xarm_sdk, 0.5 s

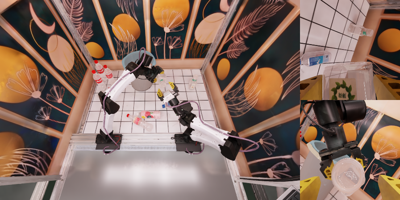R 243 -115 354, 84 48 27, 27 -79 55, 71. L 375 -90 310, 30 -68 -67, 32 -59 74, 60. Camera -211 -42 954, 51 3 -86, 0 -100 -3
right.set_servo_cartesian([243.5, -115.0, 354.2, 63.5, -52.4, 141.3])
right.set_gripper_position(615)
left.set_servo_cartesian([374.5, -89.8, 310.0, 132.1, 1.9, 25.9])
left.set_gripper_position(525)

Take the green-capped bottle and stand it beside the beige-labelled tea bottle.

right.set_servo_cartesian([267.0, -100.5, 356.3, 64.8, -51.4, 139.9])
right.set_gripper_position(564)
left.set_servo_cartesian([374.5, -89.8, 309.9, 132.2, 2.0, 25.9])
left.set_gripper_position(483)
